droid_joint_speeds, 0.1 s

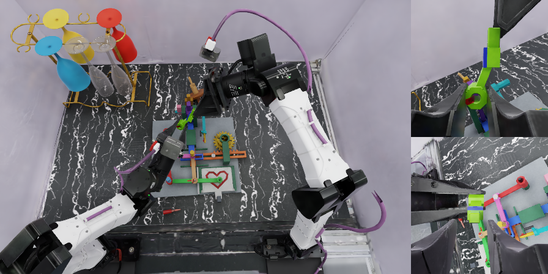R joints 22 116 125 -58 -57 -7, 365 1 315, 1 91 -42, 81 -25 -53, 36. L joints -45 84 32 67 -17 16, 345 51 256, 87 -44 23, -40 -90 -20, 22. Camera 73 -3 839, 37 -2 -93, -2 -100 1

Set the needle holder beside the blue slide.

[0.03, 0.02, -0.02, 0.06, 0.02, 0.03, 0.60, 0.00, 0.00, 0.00, 0.00, 0.00, 0.00, 1.00]
